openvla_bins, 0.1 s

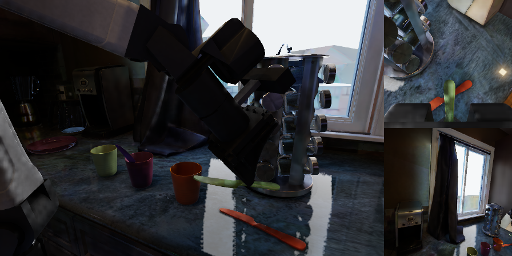R 92 89 341, 65 64 41, 32 26 -91, 11. Camera 297, -2 -97 -26

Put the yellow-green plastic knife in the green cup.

110 121 134 124 113 130 0
